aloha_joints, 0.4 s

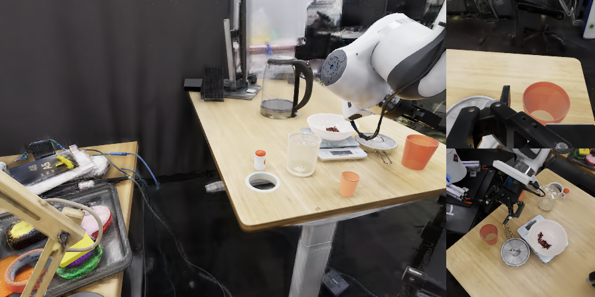R joints -5 16 -5 -143 -66 112 -22, 326 -261 151, -35 -82 -45, -92 39 0, 88. Camera 207 528 411, 65 -58 -48, -67 -74 -2
[-0.079, 0.275, -0.080, -2.503, -1.152, 1.949, -0.390, 0.99]

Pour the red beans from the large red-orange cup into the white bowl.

[-0.073, 0.253, -0.076, -2.527, -1.144, 1.934, -0.391, 1.00]
